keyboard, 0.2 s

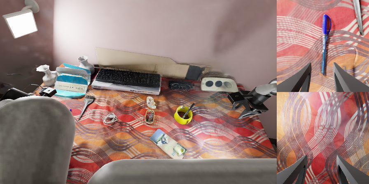R 446 506 358, -21 98 -2, -9 0 100, 45. L -443 587 404, 10 94 32, 94 2 -35, 33. Base. Camera 673, 0 72 69, 100 0 0

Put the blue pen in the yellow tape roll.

R> x1 L> d1 f21 w4 k1 l1
